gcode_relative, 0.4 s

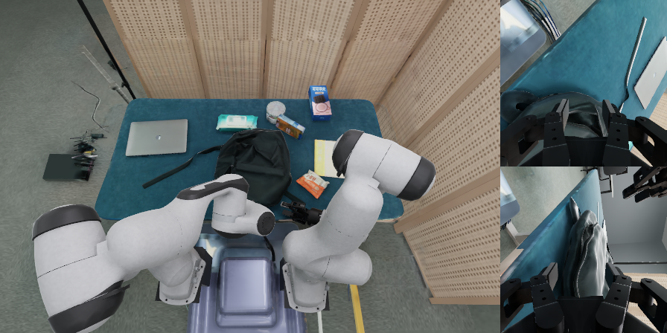R 233 -165 65, 34 90 -26, 21 20 96, 57. L 217 82 154, 44 47 -76, 46 62 64, 41. Camera -128 -40 1134, 46 3 -89, 5 -100 -1

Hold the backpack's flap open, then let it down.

T1 G91 G1 X9.3 Y23.8 Z-6.6 A0.0 B0.0 C-0.2 S57.2
T2 G91 G1 X0.0 Y0.0 Z0.0 A0.0 B0.0 C0.0 S40.7
